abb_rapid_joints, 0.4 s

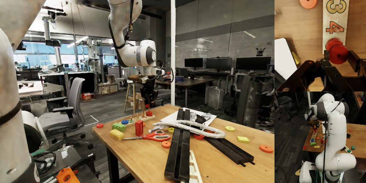R joints 8 31 16 -107 -12 137 35, 591 247 82, -1 0 -100, 7 100 0, 36. Camera 76 -304 319, 60 77 -21, 78 -62 -3
MoveAbsJ [8.2,30.7,15.7,-106.9,-12.4,136.5,34.6], vmax, fine, tool0;
g_MoveTo 35.8;

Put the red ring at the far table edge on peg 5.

MoveAbsJ [8.4,31.1,15.5,-106.2,-12.6,136.3,34.8], vmax, fine, tool0;
g_MoveTo 0.4;
